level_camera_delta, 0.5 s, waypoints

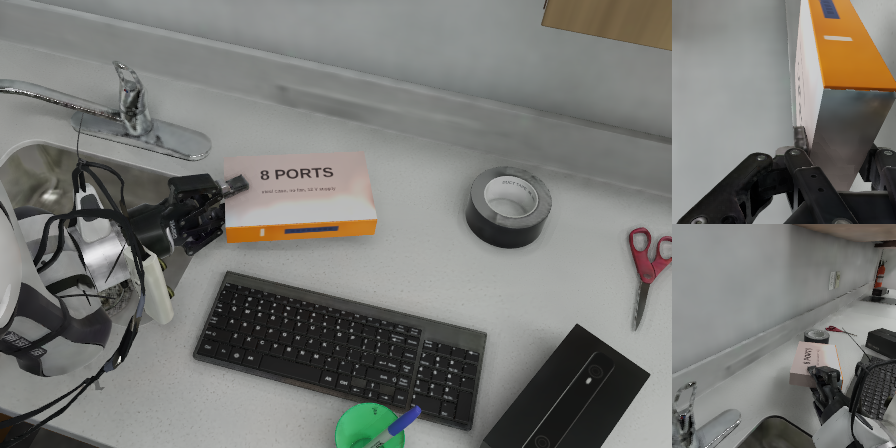R -132 702 568, 84 7 54, -6 100 -4, 33. Camera 808, 0 80 59, 100 0 0

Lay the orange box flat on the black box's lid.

R686483394501576495467
